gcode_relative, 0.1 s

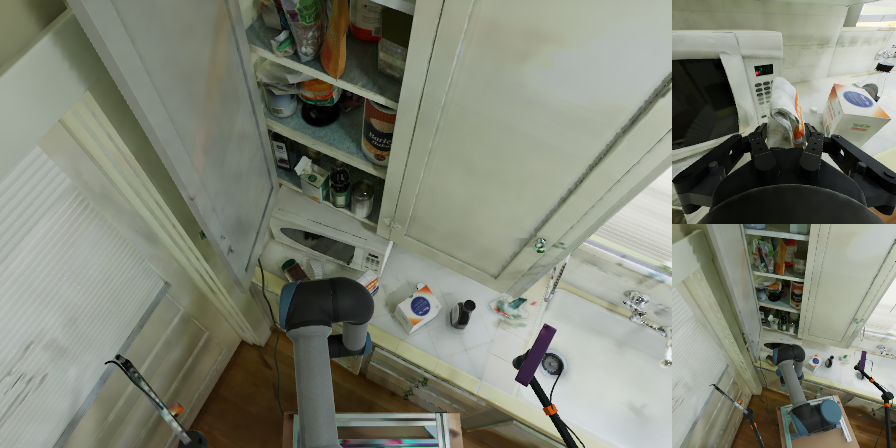R 588 30 152, 61 -64 -47, -72 -69 0, 57. Camera 50 111 1729, 45 0 -89, 0 -100 0

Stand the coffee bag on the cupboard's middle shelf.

G91 G1 X5.9 Y5.7 Z28.0 A0.0 B-0.2 C0.7 S16.5
